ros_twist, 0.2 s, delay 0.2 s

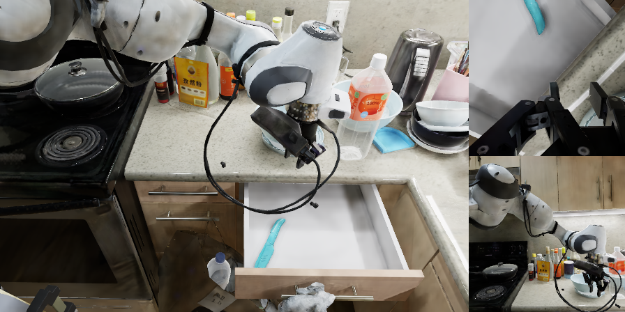R 639 -301 93, 11 4 -99, 51 85 9, 38. Camera 33 -372 655, 68 26 -68, 35 -94 0

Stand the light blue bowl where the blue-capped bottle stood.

twist: {linear: {x: 0.113, y: 0.061, z: 0.022}, angular: {x: 0.19, y: -0.08, z: -0.88}}
gripper: {position: 0.038}
